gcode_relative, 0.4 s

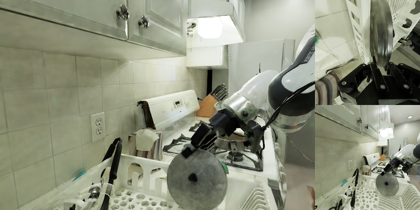R 494 52 154, 58 53 -61, -5 78 63, 22. Camera 340 506 369, 47 -87 -16, -88 -48 0

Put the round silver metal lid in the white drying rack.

G91 G1 X0.0 Y0.0 Z0.0 A0.0 B0.0 C0.0 S4.7
